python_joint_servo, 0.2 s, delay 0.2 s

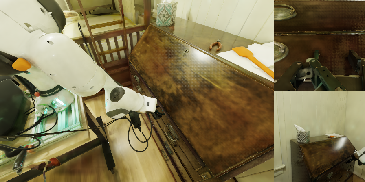R joints -69 55 21 -126 -38 205 -17, 502 -326 -52, 61 -3 -79, 7 100 2, 56. Camera 261 -635 536, 25 65 -72, 89 -44 -9
arm.servo_j([-1.211, 0.955, 0.366, -2.191, -0.671, 3.585, -0.294])
arm.gripper.move(0.056)

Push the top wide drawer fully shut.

arm.servo_j([-1.195, 0.965, 0.373, -2.149, -0.653, 3.572, -0.300])
